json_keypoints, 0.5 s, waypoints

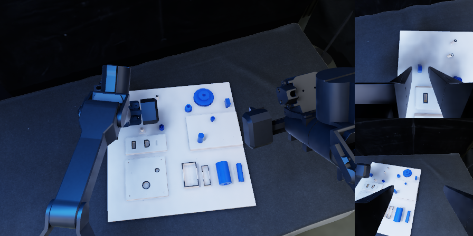R 355 -252 269, 75 0 -66, -1 -100 -2, 86. L 530 41 78, 47 -8 -88, -17 -98 0, 27. Camera 150 11 771, 42 -14 -90, -30 -95 0
{"right": {"points": [265.2, -252.2, 348.2, 355.7, -199.3, 269.4, 354.1, -305.1, 267.7]}, "left": {"points": [473.9, 50.6, 183.6, 526.0, 17.9, 77.9, 534.2, 64.2, 78.1]}}

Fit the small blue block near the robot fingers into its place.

{"right": {"points": [265.2, -252.3, 348.4, 355.7, -199.5, 269.6, 354.2, -305.4, 268.0]}, "left": {"points": [481.6, 43.8, 180.9, 532.2, 10.4, 74.7, 541.0, 57.1, 74.8]}}
